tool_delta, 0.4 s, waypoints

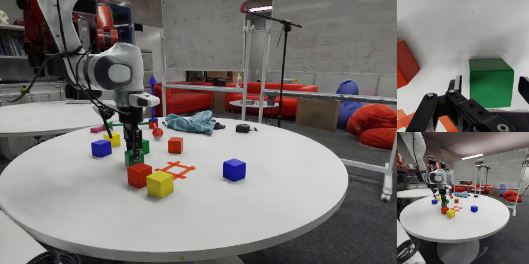R -211 286 750, -1 100 -1, -49 0 87, 73. Camera 322, 0 26 96, 100 0 0

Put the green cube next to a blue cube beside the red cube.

R495502512500499498455
